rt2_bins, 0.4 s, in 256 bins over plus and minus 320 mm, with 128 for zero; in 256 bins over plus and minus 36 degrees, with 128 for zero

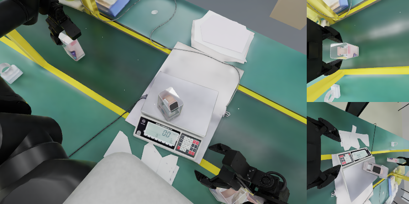R 325 -28 163, -18 60 -78, 96 28 0, 92. L 196 791 122, -4 21 -98, -98 -18 1, 67. Camera 154 34 884, 22 29 -93, 80 -61 0

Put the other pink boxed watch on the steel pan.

0 128 128 128 128 128 128 0 128 128 134 128 128 128 108
